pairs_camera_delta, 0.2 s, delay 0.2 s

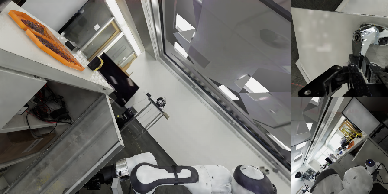R -287 366 589, -95 21 -22, -8 -86 -50, 16. Camera 159, 72 -69 -6

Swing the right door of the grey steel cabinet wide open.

position x=+31 y=+25 z=+42 rotation rx=+6.8 ry=-0.9 rz=+3.2 grip=-16
